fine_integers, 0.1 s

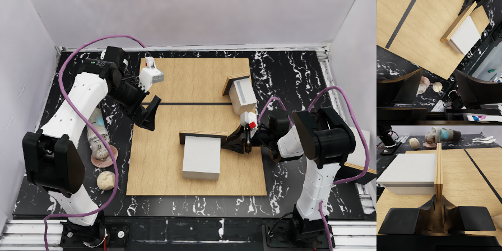R 300 -97 32, 7 99 -13, 100 -7 0, 13. L 308 160 175, 10 -57 -82, -76 -58 31, 90. Camera -185 28 953, 51 0 -86, 0 -100 0
29997,-9690,3186,-13581,-12625,-11957,1304,30771,16010,17474,23739,-10489,4610,8991

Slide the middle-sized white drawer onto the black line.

29985,-9689,3179,-13563,-12615,-11951,0,31886,13452,15961,22899,-14391,4842,8912
